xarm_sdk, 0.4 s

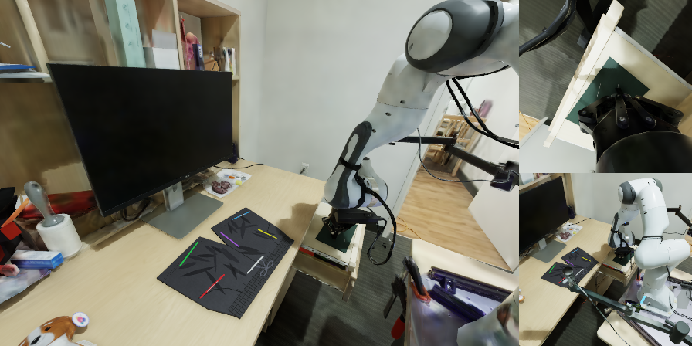R 361 -312 -55, 1 -1 -100, 80 60 0, 1. Camera 277 390 526, 49 -75 -45, -82 -57 6
arm.set_servo_cartesian([360.8, -311.8, -54.9, 179.9, 0.4, 126.7])
arm.set_gripper_position(7)

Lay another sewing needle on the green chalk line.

arm.set_servo_cartesian([391.4, -238.2, 26.4, 180.1, -0.8, 123.8])
arm.set_gripper_position(0)
